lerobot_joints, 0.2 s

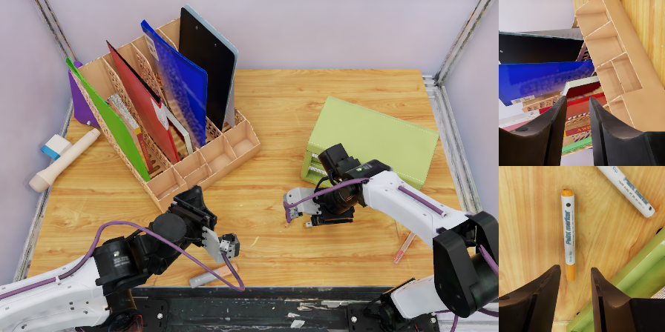R joints 28 83 51 -45 -12 -72, 240 -179 62, 10 28 -95, 97 17 15, 32. L joints -62 41 25 -8 -28 72, 219 128 195, 79 -49 -36, -36 10 -93, 22. Camera -167 7 972, 51 1 -86, 2 -100 -1
{"right_j1.pos": 27.9, "right_j2.pos": 82.9, "right_j3.pos": 50.8, "right_j4.pos": -44.9, "right_j5.pos": -11.8, "right_j6.pos": -71.9, "right_grip.pos": 35, "left_j1.pos": -62.4, "left_j2.pos": 40.7, "left_j3.pos": 25.1, "left_j4.pos": -8.0, "left_j5.pos": -28.4, "left_j6.pos": 72.5, "left_grip.pos": 25}

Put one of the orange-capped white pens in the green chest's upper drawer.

{"right_j1.pos": 28.5, "right_j2.pos": 87.4, "right_j3.pos": 52.1, "right_j4.pos": -44.9, "right_j5.pos": -11.5, "right_j6.pos": -71.3, "right_grip.pos": 36, "left_j1.pos": -62.4, "left_j2.pos": 40.1, "left_j3.pos": 25.2, "left_j4.pos": -7.9, "left_j5.pos": -28.2, "left_j6.pos": 72.3, "left_grip.pos": 24}
